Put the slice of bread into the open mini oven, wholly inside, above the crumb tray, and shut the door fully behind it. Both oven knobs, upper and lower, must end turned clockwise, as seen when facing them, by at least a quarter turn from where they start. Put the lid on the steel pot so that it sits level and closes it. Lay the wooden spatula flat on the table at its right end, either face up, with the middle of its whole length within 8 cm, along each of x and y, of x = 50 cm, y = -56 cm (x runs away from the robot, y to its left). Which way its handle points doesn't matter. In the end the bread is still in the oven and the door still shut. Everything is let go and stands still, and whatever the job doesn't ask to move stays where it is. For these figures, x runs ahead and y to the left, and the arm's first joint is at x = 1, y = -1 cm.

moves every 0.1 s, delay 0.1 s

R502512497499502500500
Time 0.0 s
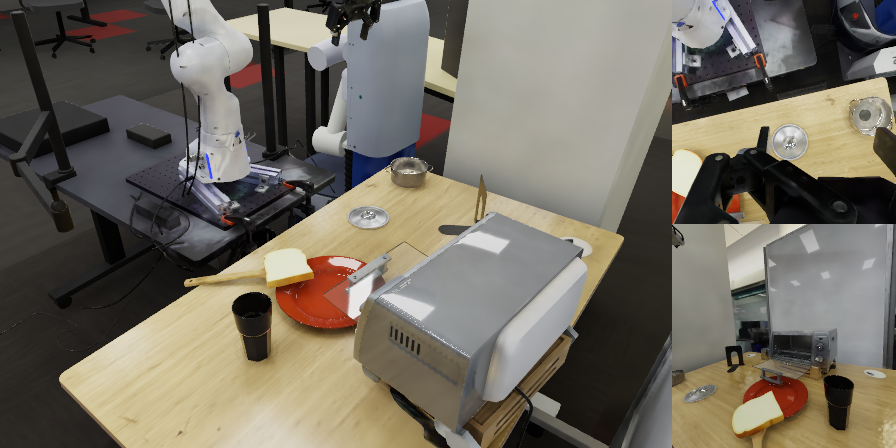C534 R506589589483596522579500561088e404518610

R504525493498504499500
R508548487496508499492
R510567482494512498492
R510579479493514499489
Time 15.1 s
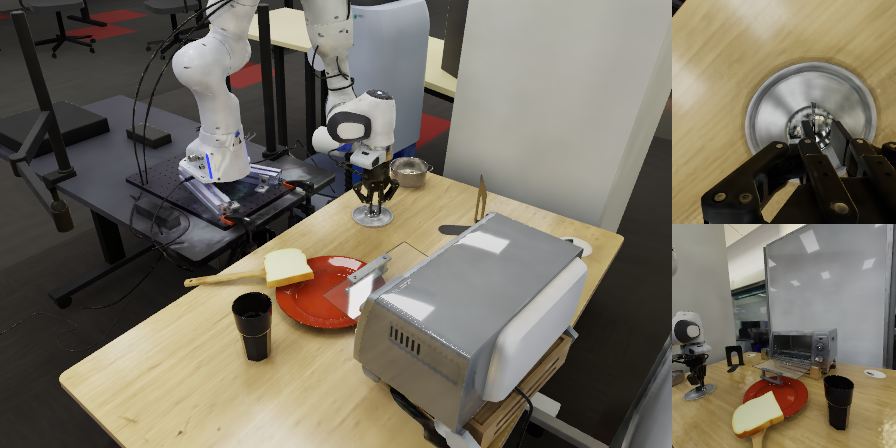C534 R525701569500600501599500514011e470539573

R499500501500500500488
hold
hold
hold
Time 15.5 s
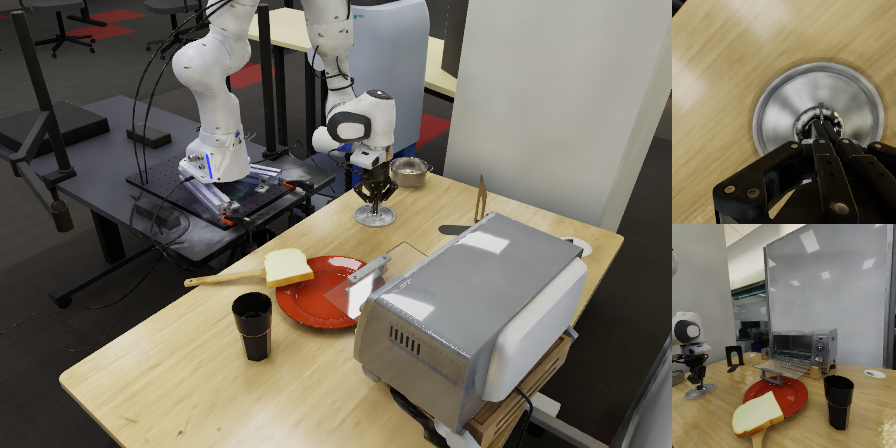C534 R525701570500600501599500515003e470539574

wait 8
R500492500
R500483500
R502469503
R503457506
R506450514500496500497
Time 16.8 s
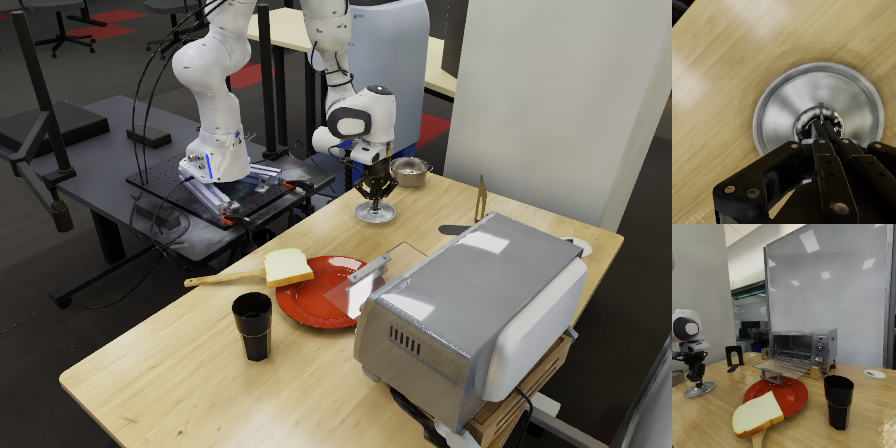C534 R526696571500600500599500514003e466535576

R509446521500490500497
R515453534500479500497
R520461545500470500497
R526470553501462501497
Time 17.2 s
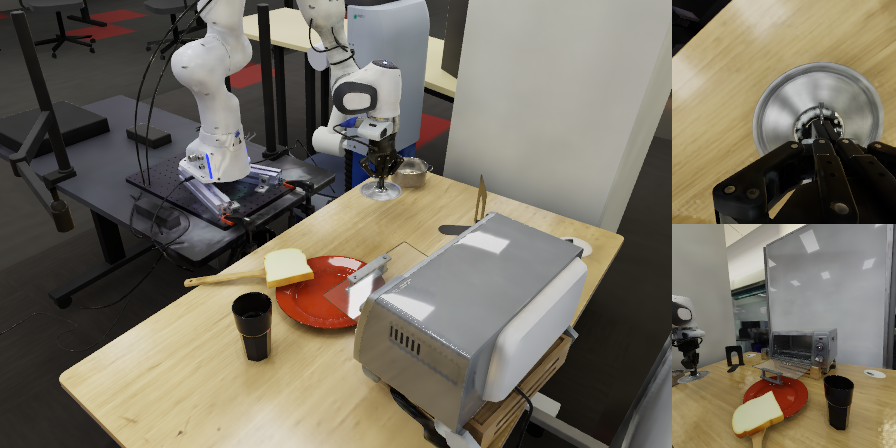C534 R531682580501600499596499529003e459528581

R531477558501457501497
R533482553501460501497
R533485547501463501497
R528489534501471501497
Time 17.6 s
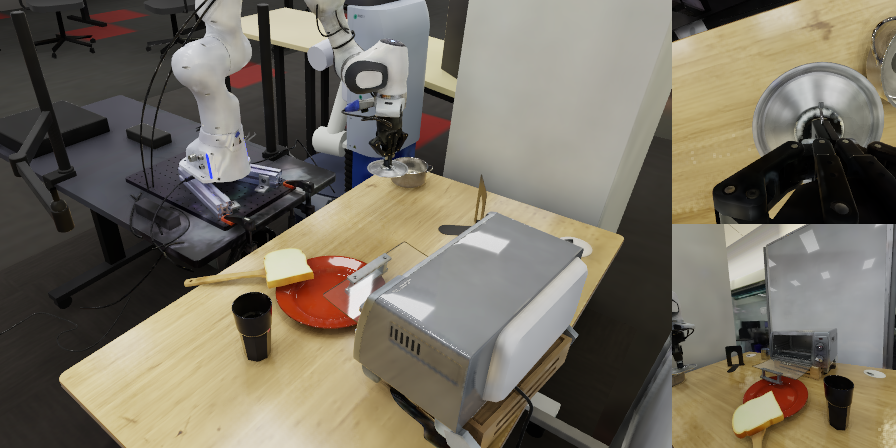C534 R537675597501600499577500564003e456526585

R525493524501477501497
R519498513501485501497
R515502506501490501497
R512505502501494501497
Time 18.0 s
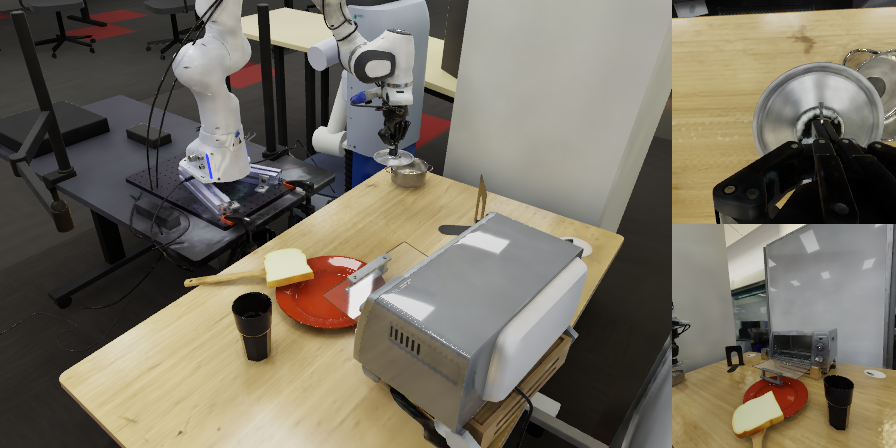C534 R540672603501600499566500575003e457526587

R511506501502496501497
R511505502502497501497
R511505501502497501497
R510504501
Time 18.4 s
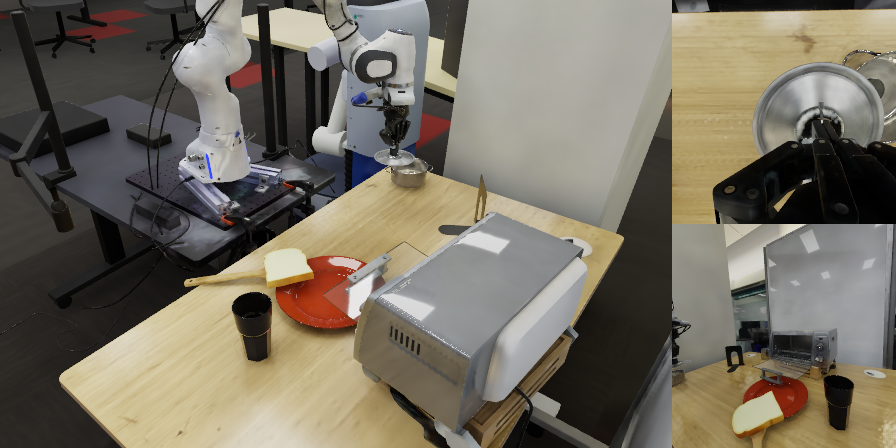C534 R541672603501600499564500577003e458527587

R507504501
R504502500
hold
hold
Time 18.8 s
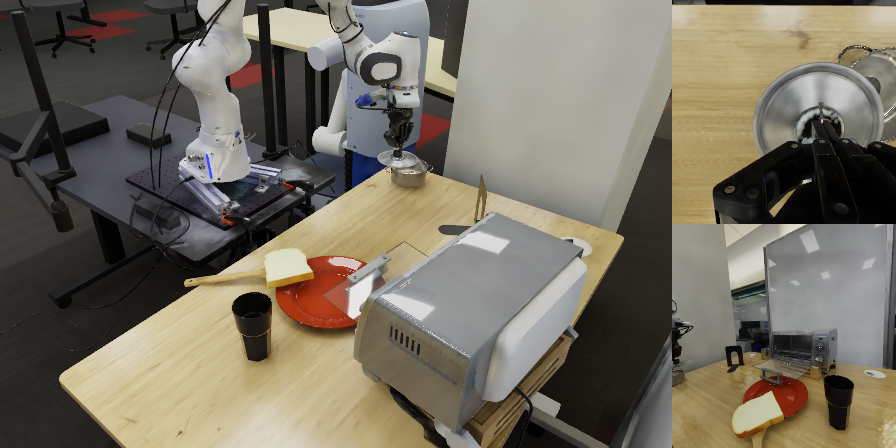C534 R543674603500600500563500578003e460528585

R498498500
R498498501
R498498500
R498498499
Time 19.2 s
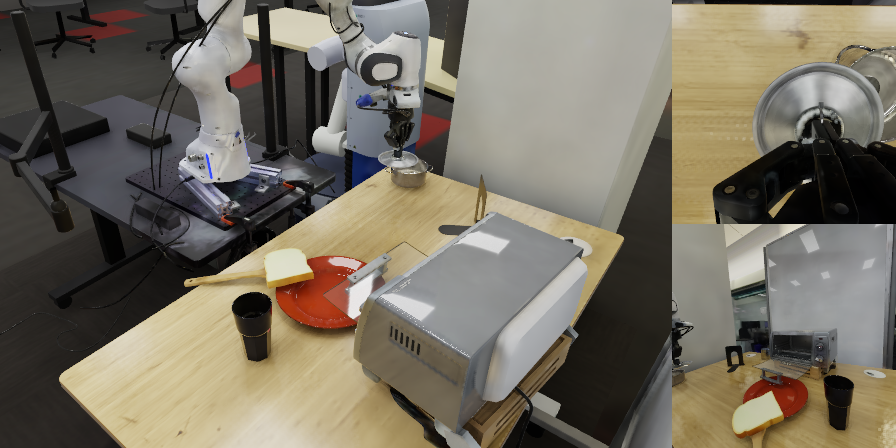C534 R544673603500600500563500578003e460529585

R498498499
R498498499
R498498499
R498498499
R498498499
R498499499
R498499500
R497500500
R498500500
hold
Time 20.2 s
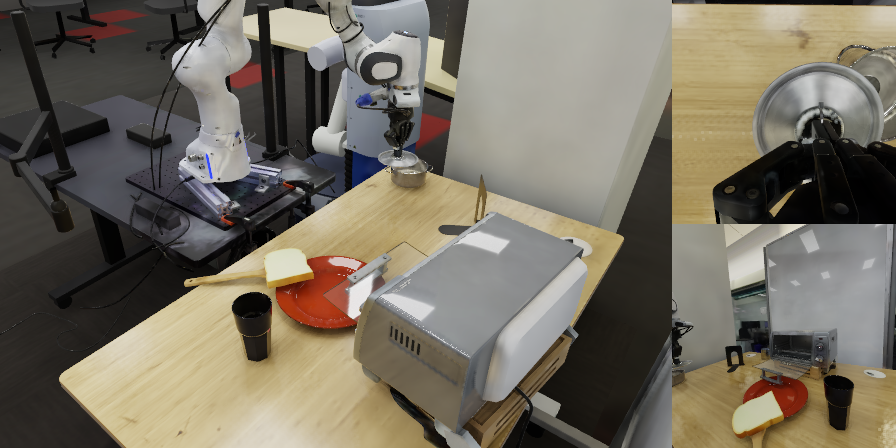C534 R543673603500600500563500578003e460528585

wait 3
R504503507
R508506513
R515512525
R523518535
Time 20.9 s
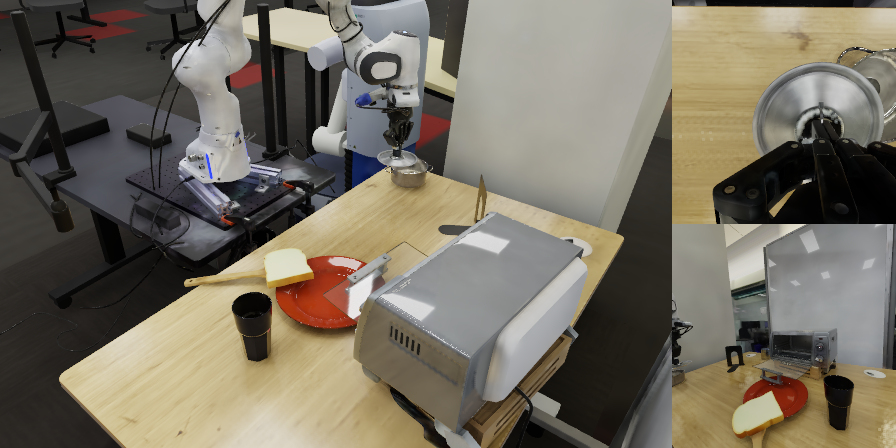C534 R543673605500600500563500578003e461529586

R530523542
R534528543
R533531538
R531532532
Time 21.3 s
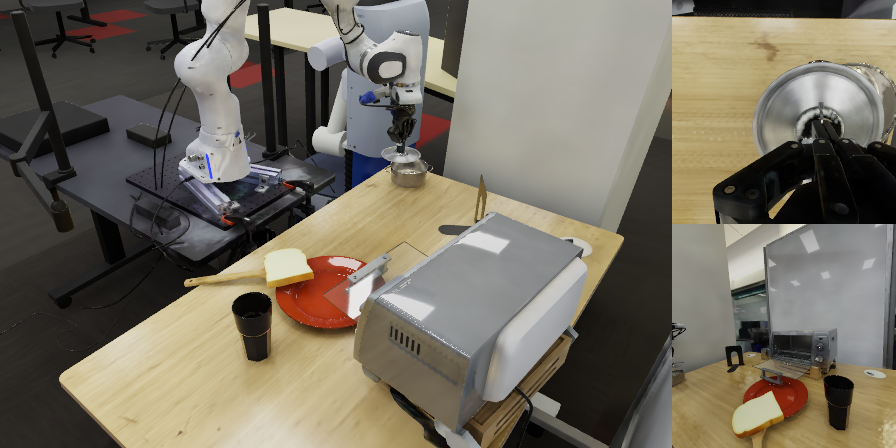C534 R548676618501600500562499578003e466533588

R525532521
R520531511
R515528504
R512525501
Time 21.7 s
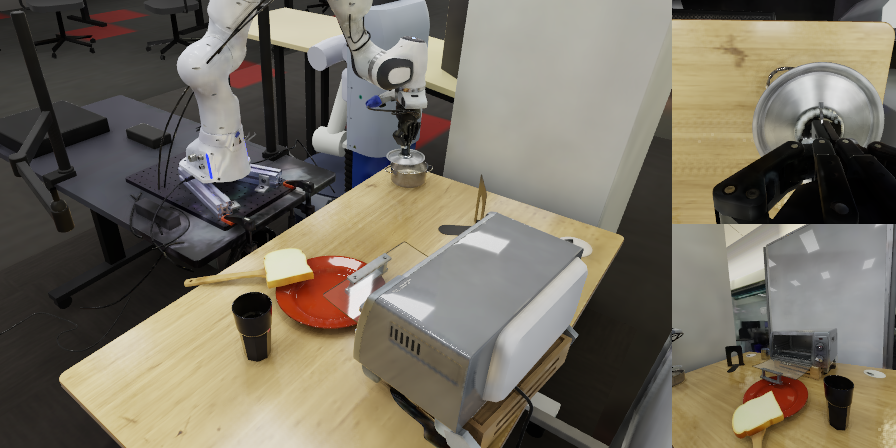C534 R552683623500600501562499578003e473538589

R511522501
R510520502
R510516503
R510514503
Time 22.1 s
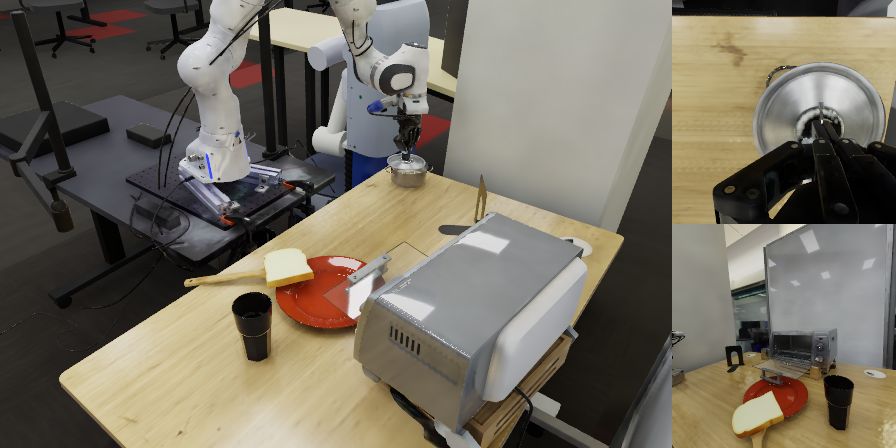C534 R552686622499600500563500578003e475540589

R510512503
R510511503
R509511503
R509511503
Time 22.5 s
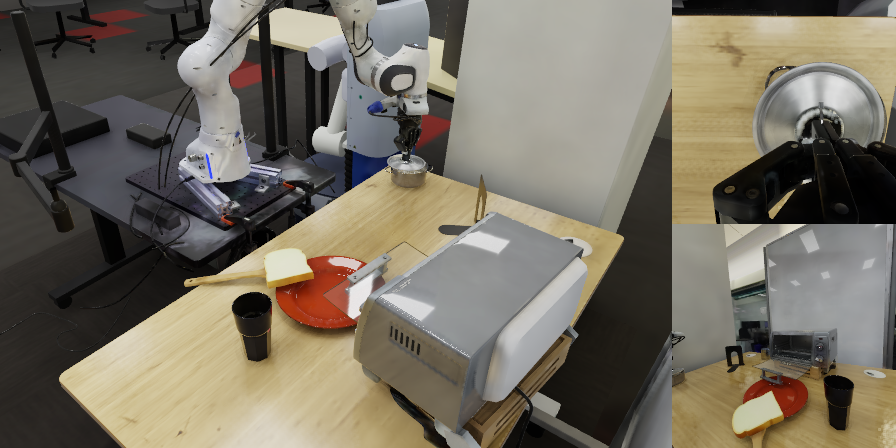C534 R553686622499600500563500578003e476541589

R508511503
R506508502
R504505501
R502502500
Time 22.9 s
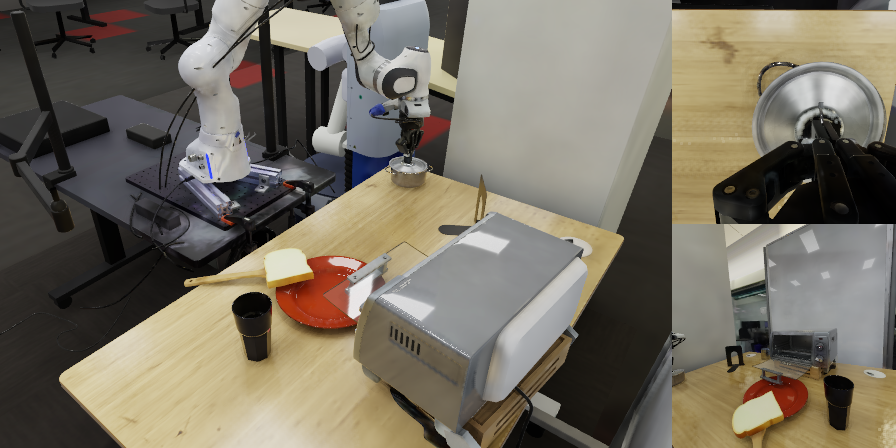C534 R555688623500600500563500578003e477542590

hold
R499502500
R499502500
R499502500500500500527
R499502500500500500527
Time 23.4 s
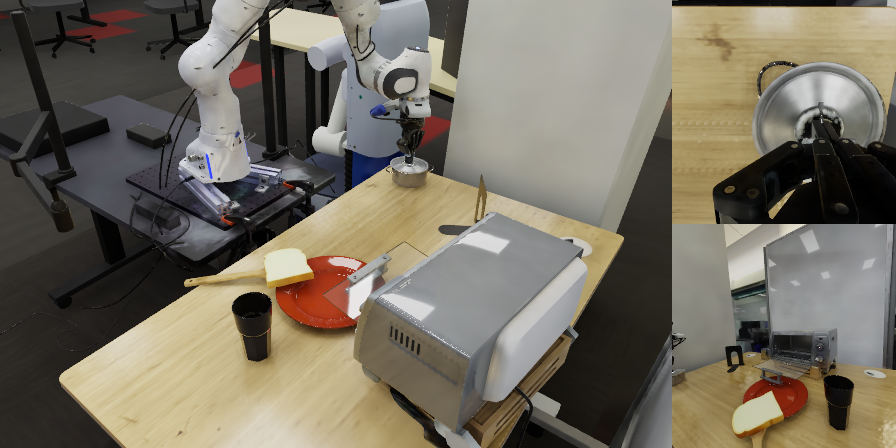C534 R555688623500600500563500578005e478543590

R498501500500500500525
R499499500500500500515
R496499499499500501506
R496499499
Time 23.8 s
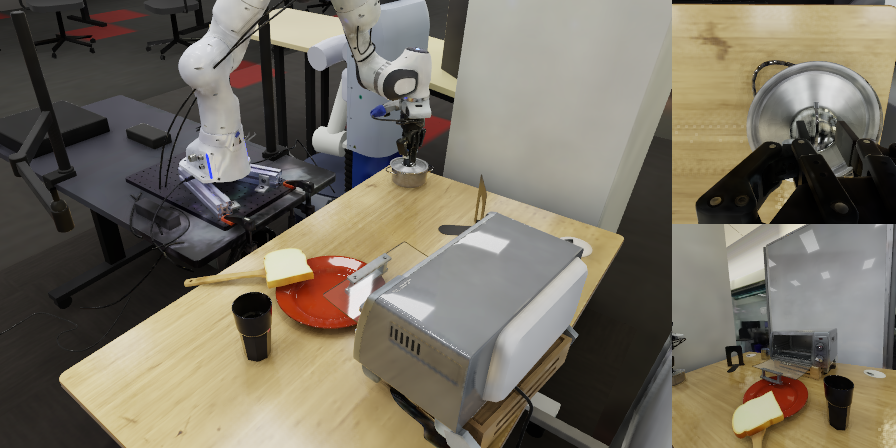C534 R556689623501600500563499578030e478543590

R496499499
R496499499
R496499499
R496499499
R496499498
R496499498
R497499498
R497499498
R497499498
R497499498
R498499498
R498499498
R498499498
R498499498
R498499498500500500476
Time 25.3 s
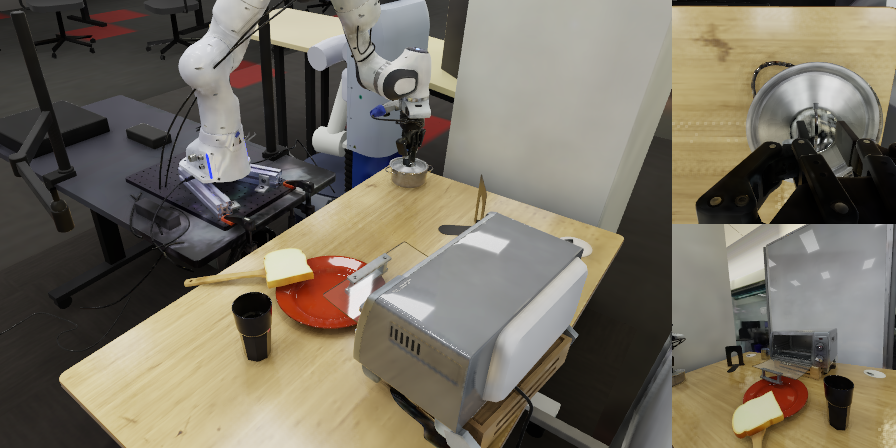C534 R555689624500600500563500578030e478543590

R498499498500500500476
R498499498500500500479
R498500499500500500489
hold
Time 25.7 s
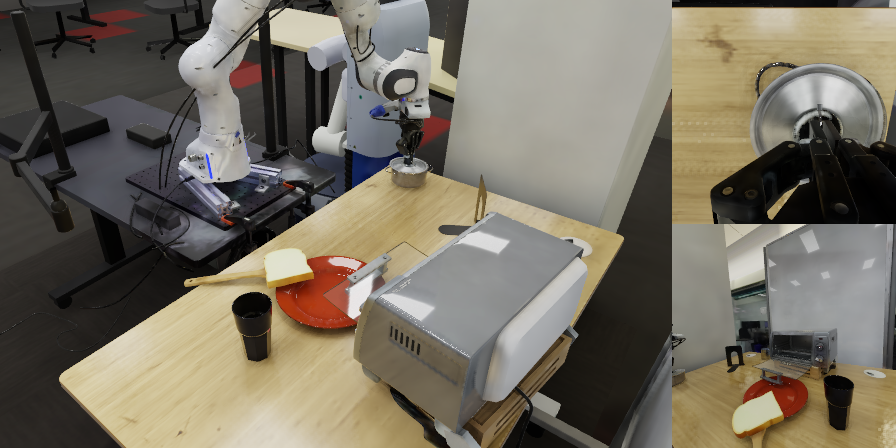C534 R554689623500600499563501578005e478543590

R502498501
R502498501
R502498501
R502498501
R502498501
R502498501
R502498501
R502498501501500499522
R502498501501500499522
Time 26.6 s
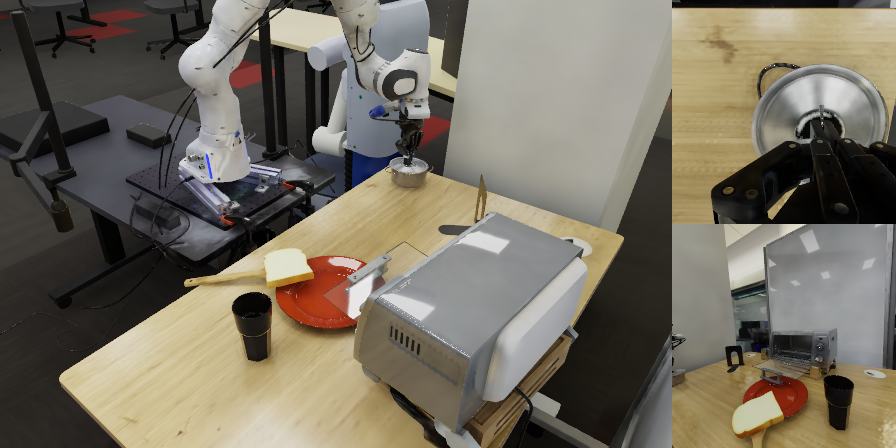C534 R554689623500600500563500578009e478543590

R501498501501500499519
R500499501500500500509
hold
hold
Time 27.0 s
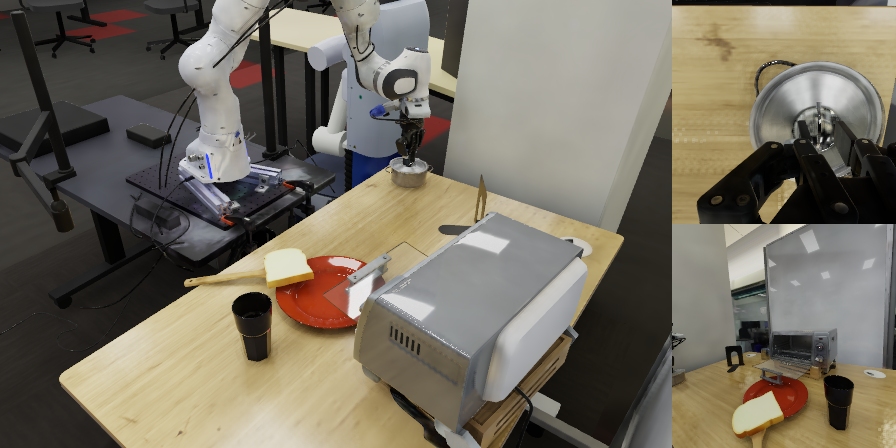C534 R555689623501600500563500578028e478543590

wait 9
R500500499500500500472
R500500499500500500472
R500500499500500500476
R500500499500500500486
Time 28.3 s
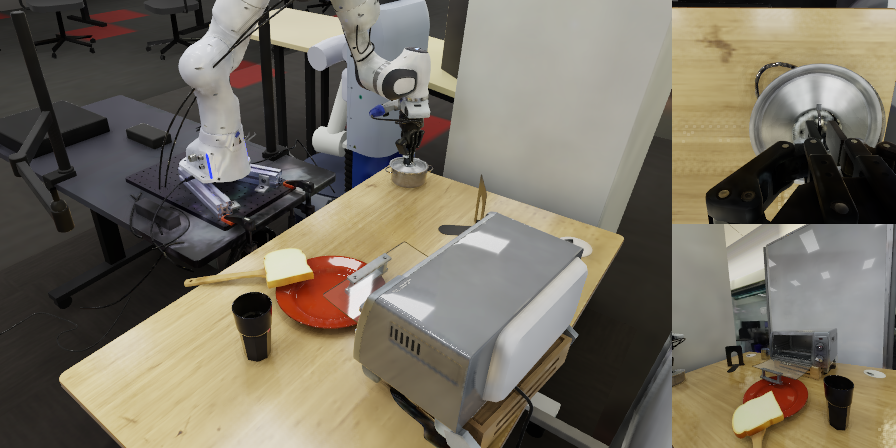C534 R555689623500600500563500578004e478543590

R501499499
hold
hold
hold
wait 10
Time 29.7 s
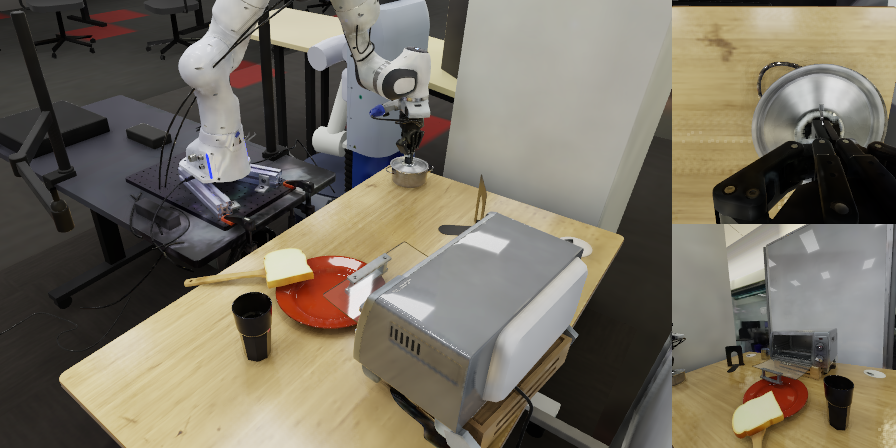C534 R555688623501600500563500578003e477542590

hold
R500497501
R500494500
R501493501
R502493501
R501495501
R500497501
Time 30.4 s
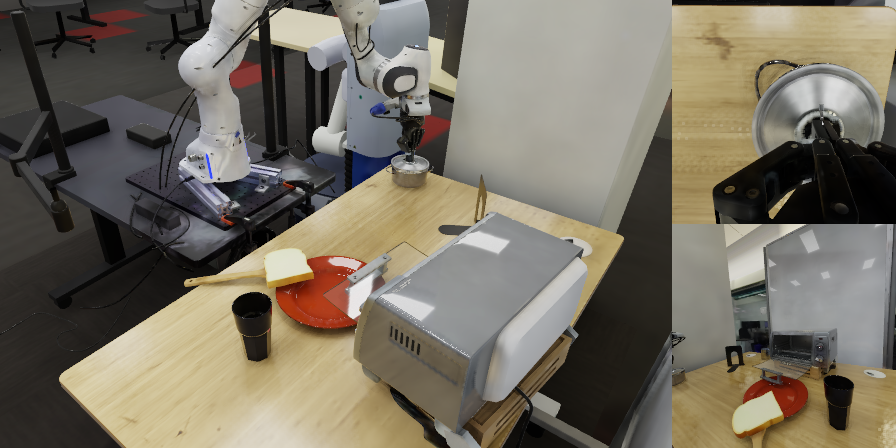C534 R556687623501600500563499578003e477542590

hold
hold
hold
hold
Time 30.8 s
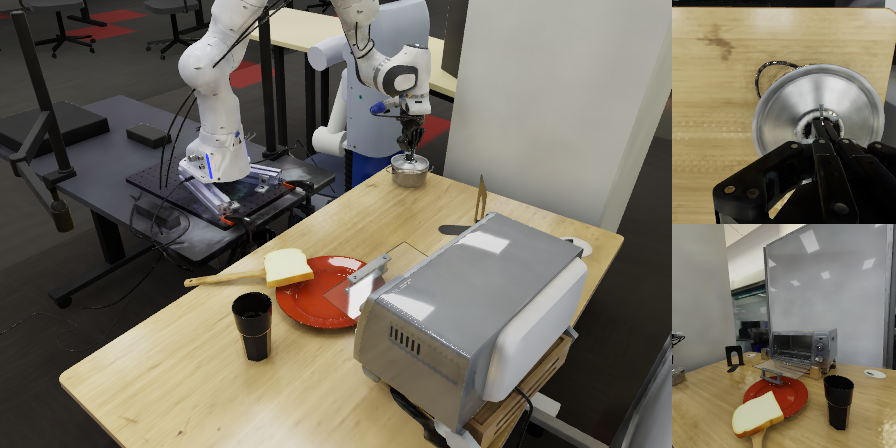C534 R555686624501600500563500578003e477542590

hold
hold
hold
hold
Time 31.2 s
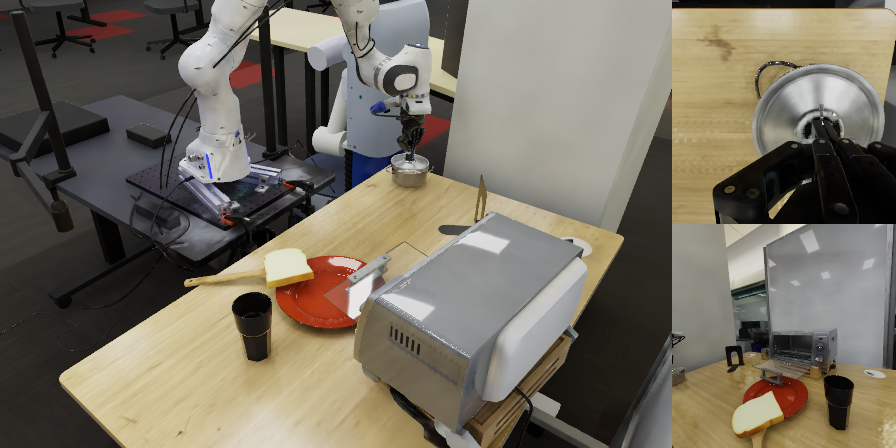C534 R555686624500600500563500578003e477542590

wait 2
R500503500
R500505500
R500506500
R500508500
R500510500
R500512500
R500511500
R501510500
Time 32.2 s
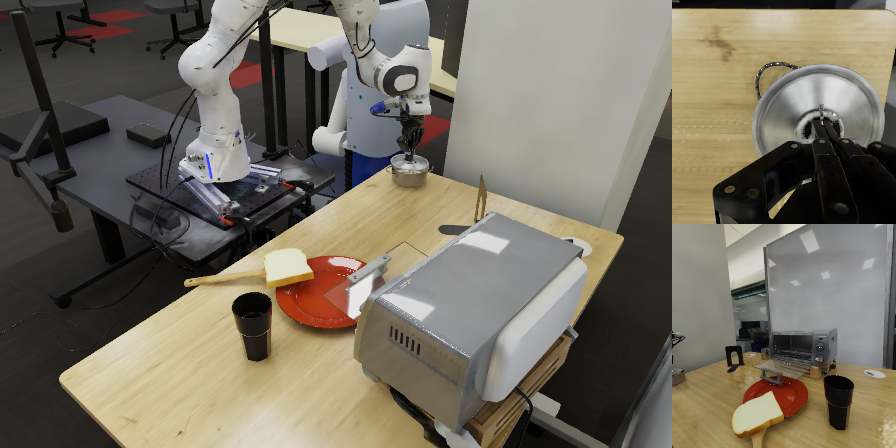C534 R555687624500600500563500578003e477542590

R502508499
R503507499
R503507499
R503506500
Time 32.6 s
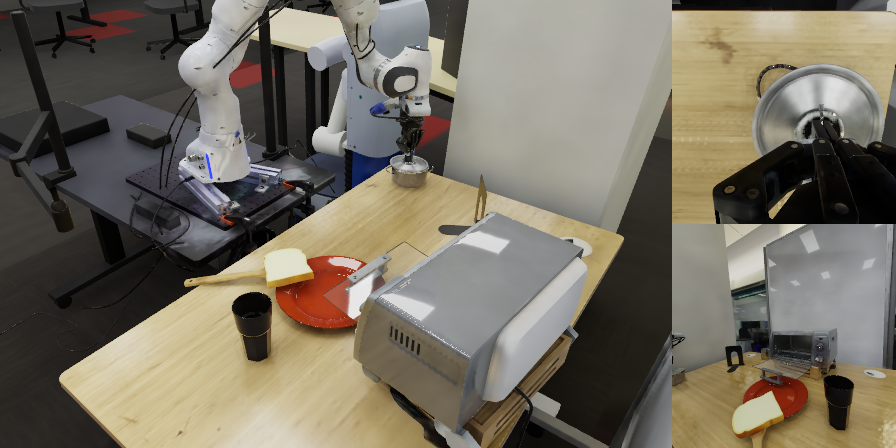C534 R554688623499600500563501578003e477542590

R504505501
R504503502
R503502502
R502501501
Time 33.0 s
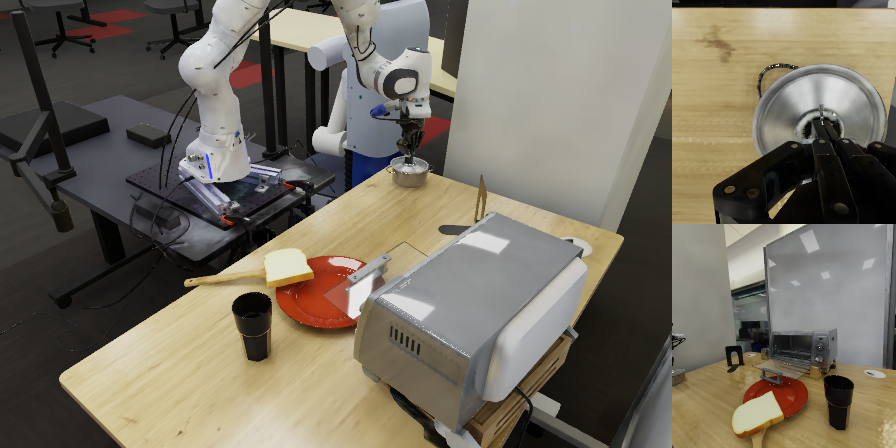C534 R555689623500600500563500578003e478543590

hold
hold
hold
hold
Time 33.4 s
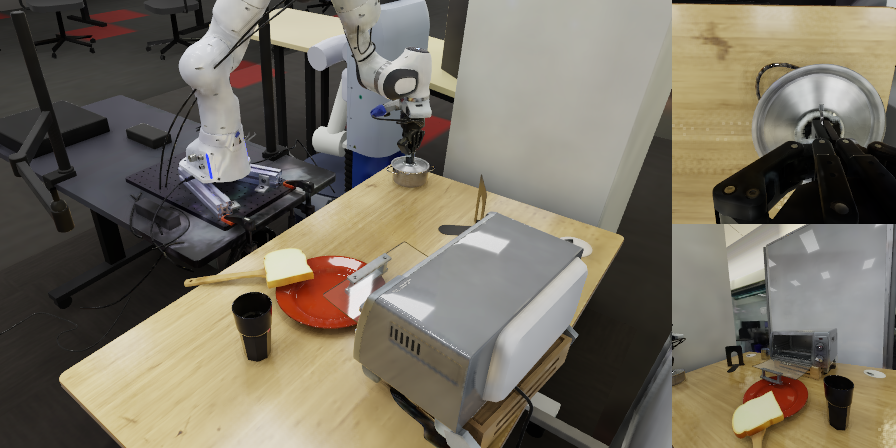C534 R556689624501600500562500578003e478543590

R499501499500501500525
R499501499500501500525
R499500500500501500523
R499500500500500501513
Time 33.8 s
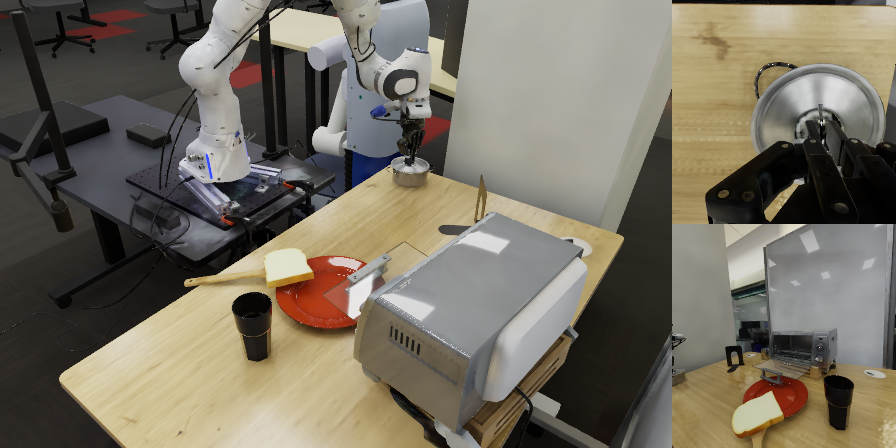C534 R556689624501600500563499578024e478543590

R498500500
hold
hold
hold
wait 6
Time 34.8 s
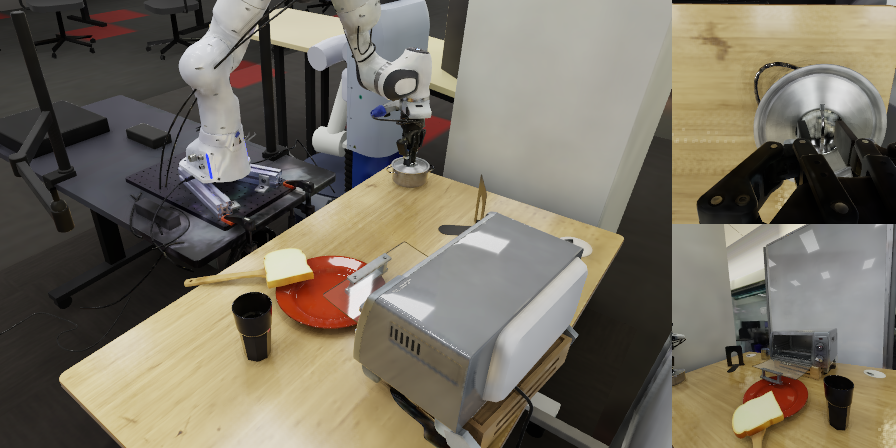C534 R556689623500600500563500578028e478543590

hold
hold
hold
hold
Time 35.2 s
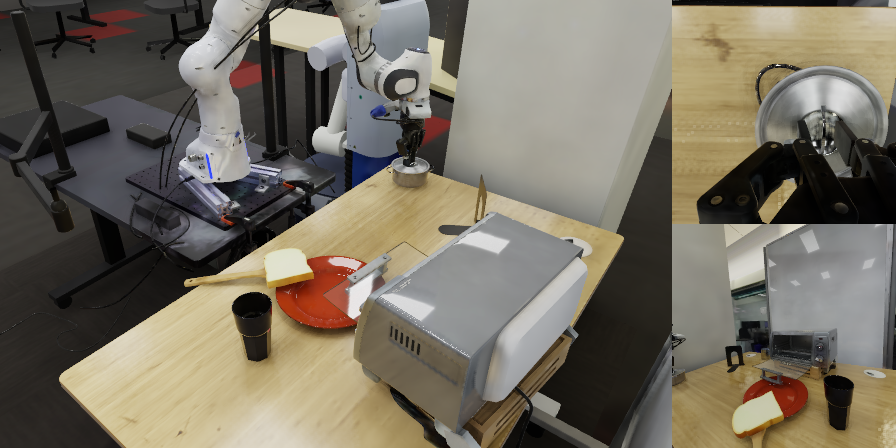C534 R555689624500600500563500578028e478543590

hold
R500494500
R500488500
R495477494
R488466488
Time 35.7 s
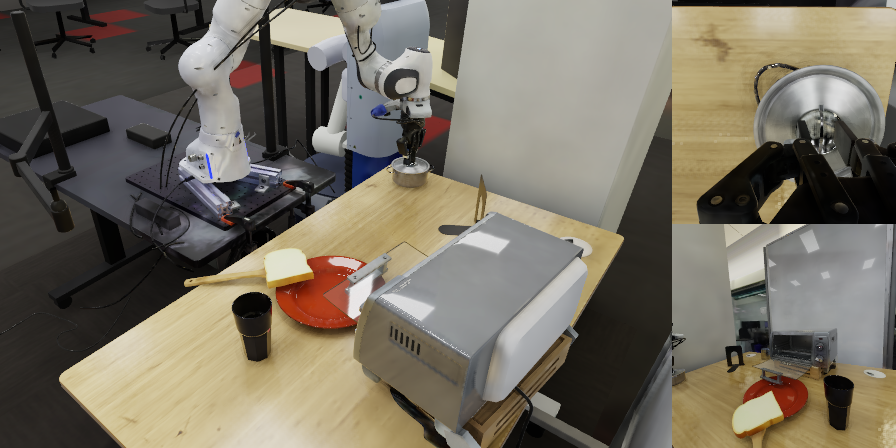C534 R556688624500600500563500578028e477542589

R473458472
R457455459
R441462446498496499500
R431471438498493499500
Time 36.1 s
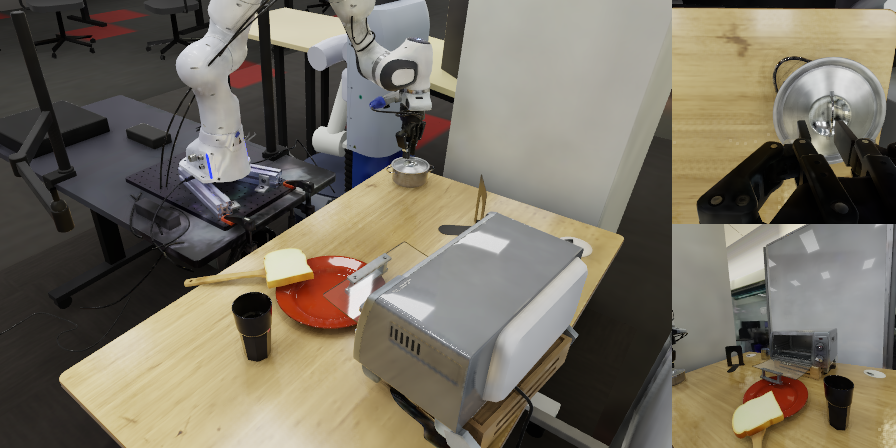C534 R551679616499600502562499578028e469535587

R425482434498491498500
R423489433499489497500
R423494433499488496500
R424495433498488496500
